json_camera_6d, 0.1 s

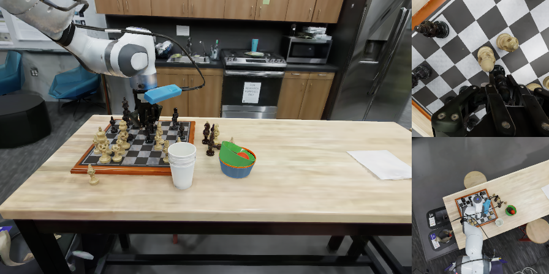R -212 -22 835, -3 88 47, -59 37 -72, 25. Camera 467, 3 -87 -49
{"arm": {"position": [-0.212, -0.022, 0.835], "rotation": [0.807, 0.302, -0.507, -0.589, 0.365, -0.721], "gripper": 0.025}}

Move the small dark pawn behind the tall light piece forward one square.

{"arm": {"position": [-0.213, -0.020, 0.834], "rotation": [0.822, 0.305, -0.481, -0.569, 0.391, -0.723], "gripper": 0.001}}
